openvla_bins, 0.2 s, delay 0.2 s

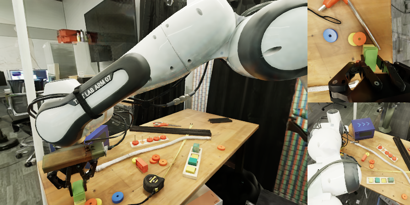R -240 276 479, 4 97 23, -86 15 -48, 32. Camera 426, -3 -97 -24

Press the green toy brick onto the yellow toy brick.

127 131 129 128 128 128 0
